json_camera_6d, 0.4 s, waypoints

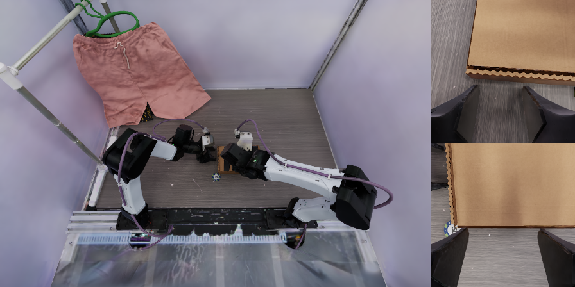R 96 82 816, -3 -18 98, 100 -1 3, 77. L -8 50 927, 91 12 39, 10 86 -50, 50. Camera 855, -1 -49 -87
{"right": {"position": [0.096, 0.082, 0.816], "rotation": [0.001, -0.983, -0.184, 0.999, -0.005, 0.033], "gripper": 0.077}, "left": {"position": [-0.008, 0.050, 0.927], "rotation": [0.393, -0.495, -0.775, 0.100, 0.861, -0.499], "gripper": 0.050}}

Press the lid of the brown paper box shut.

{"right": {"position": [0.110, 0.128, 0.828], "rotation": [-0.033, -0.989, -0.141, 0.999, -0.030, -0.022], "gripper": 0.078}, "left": {"position": [-0.008, 0.050, 0.927], "rotation": [0.397, -0.495, -0.773, 0.099, 0.861, -0.500], "gripper": 0.050}}
